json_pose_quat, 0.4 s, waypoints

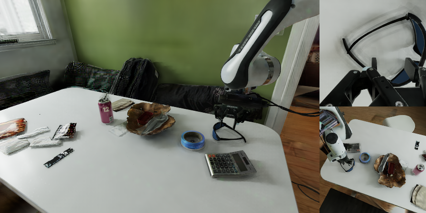R 529 -64 50, 2 0 -100, 87 49 2, 50. Camera 247 561 453, 69 -58 -44, -65 -76 -2
{"arm": {"position": [0.529, -0.064, 0.050], "rotation": [0.009, 0.505, 0.863, 0.007], "gripper": 0.050}}

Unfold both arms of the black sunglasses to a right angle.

{"arm": {"position": [0.515, -0.062, 0.059], "rotation": [0.000, 0.082, 0.997, 0.001]}}
